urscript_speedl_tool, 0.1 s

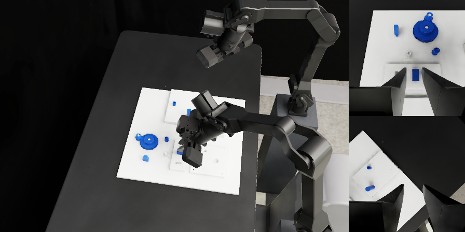R 147 895 945, -19 94 28, 81 -2 59, 28. L 24 1030 690, -61 78 10, 16 0 99, 22. Camera 1096, 0 79 62, 100 0 0

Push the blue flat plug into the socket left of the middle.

speedl(in_tool([0.000, 0.000, 0.000, 0.00, 0.00, 0.00]), a=5) # right
rq_move(173) # right
speedl(in_tool([0.098, -0.029, 0.095, 0.00, 0.00, 0.00]), a=5) # left
rq_move(192) # left
